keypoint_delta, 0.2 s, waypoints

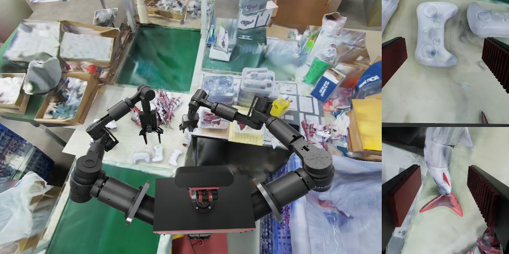R -46 1274 652, -12 99 11, -97 -10 -20, 50. L -258 1224 544, 4 88 -47, -100 1 -7, 77. Camera 1318, -2 88 47, 100 2 0

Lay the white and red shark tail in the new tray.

R500504500504501501495500499 L500500500495500500504500501
